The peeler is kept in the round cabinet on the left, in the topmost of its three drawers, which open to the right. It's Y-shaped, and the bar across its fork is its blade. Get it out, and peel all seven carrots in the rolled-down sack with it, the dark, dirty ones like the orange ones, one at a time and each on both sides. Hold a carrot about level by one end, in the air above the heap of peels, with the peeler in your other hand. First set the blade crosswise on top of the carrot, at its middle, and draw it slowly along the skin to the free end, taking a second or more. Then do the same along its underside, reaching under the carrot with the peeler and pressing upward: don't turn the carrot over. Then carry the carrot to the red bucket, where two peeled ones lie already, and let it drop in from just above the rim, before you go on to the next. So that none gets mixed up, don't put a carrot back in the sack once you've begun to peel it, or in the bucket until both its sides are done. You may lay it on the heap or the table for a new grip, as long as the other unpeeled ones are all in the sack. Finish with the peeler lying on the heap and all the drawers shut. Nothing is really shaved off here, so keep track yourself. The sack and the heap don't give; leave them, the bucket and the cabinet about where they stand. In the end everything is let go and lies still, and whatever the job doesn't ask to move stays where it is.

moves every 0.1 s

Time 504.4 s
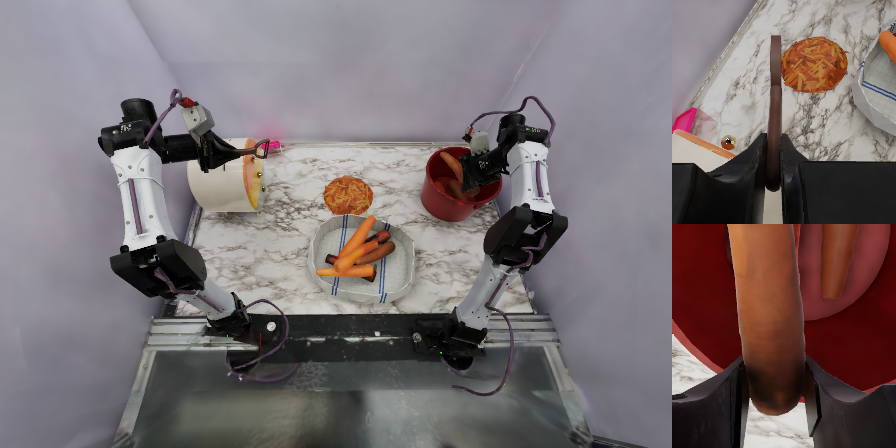C561 R603671384486592536594501535038 L438625374584529546544514411010

R500494506502503500490 L514506483485503489491
R500494506502503500490 L511501483490502492491
R501494507503502500490 L508500485492501495491
R501497506 L506501487493500496491
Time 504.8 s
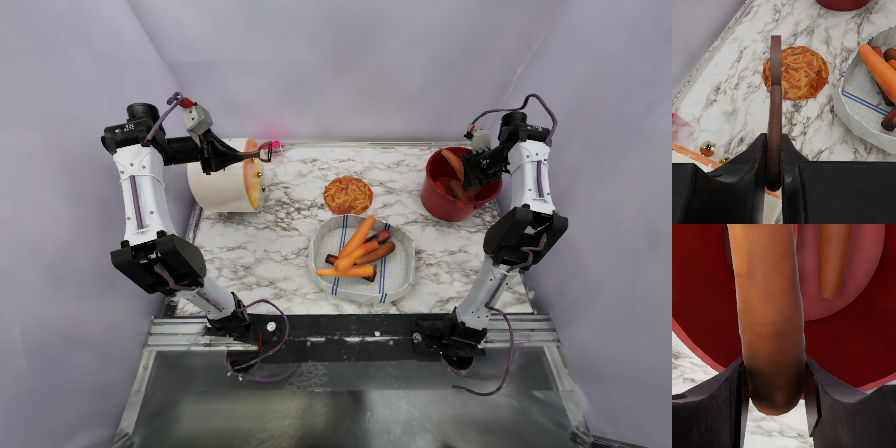C561 R603670384487592537595500532038 L440625373586526543543506410010

R500500504 L504502490494500498491
R500501503 L503502493496500499491
R500500503 L502500496
R501500503 L501500498
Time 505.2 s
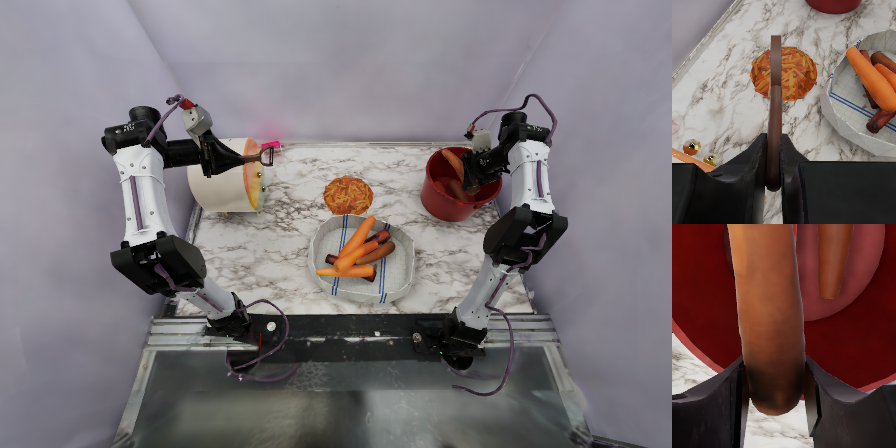C561 R603670384487592537595501532038 L441626370587526541543501410010

R500499503
R500499503
R500499503
R501499502 L499501502
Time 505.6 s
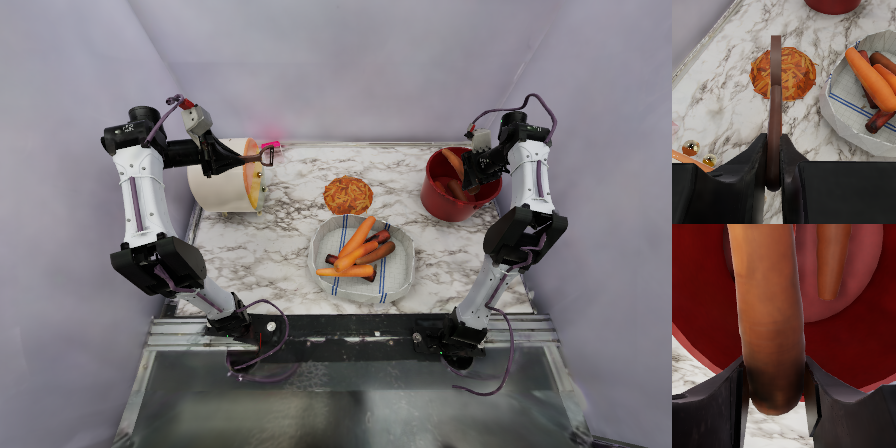C561 R603670385487592538595500532038 L441625370587526541543501410010

L499502502
L499501502
L499501502
L499501502
L499501502
L499501502
L499501502
L499501502
L499501502
R499500500500500500520 L499501502
R499500500500500500520 L499501502
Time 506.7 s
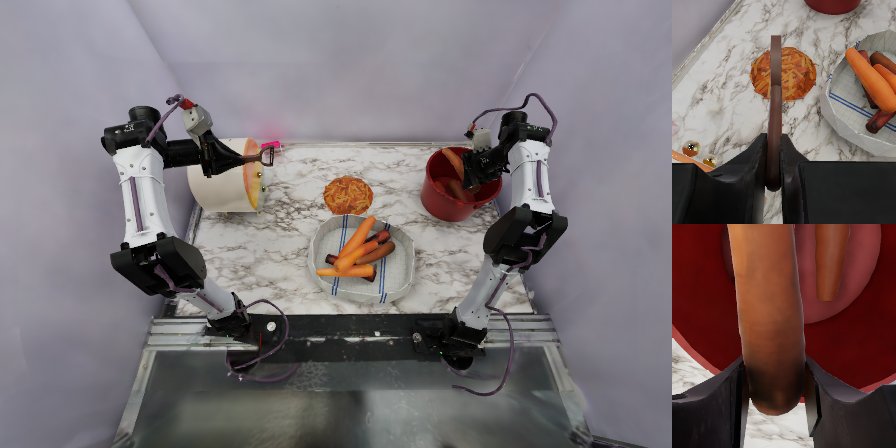C561 R603670385487591538595500532038 L441625370587526541543501410010

R499500500500500500519 L499501501
R500501498 L499501501
R499502497 L499501501
R499502497
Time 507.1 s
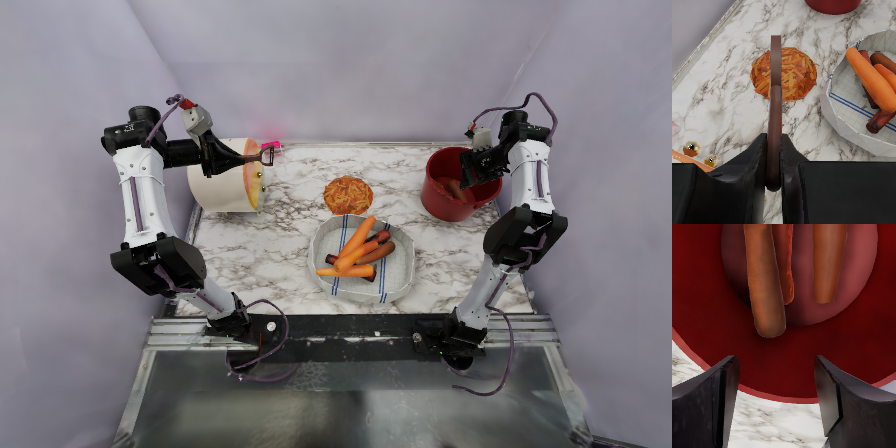C561 R603669386487591539595499532057 L441625370587526542543502410010

R499502497
R498502496498501501500
R496501495
R480498486497507501500
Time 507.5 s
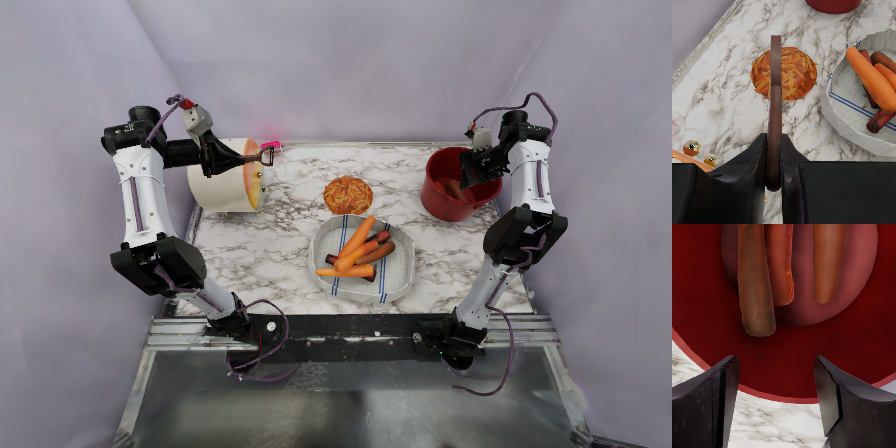C561 R603670386487591539595500531057 L441625370587526542543501410010

R464494476495512502500
R446489465494518502500
R437477462496521500500
R437475461498525499500
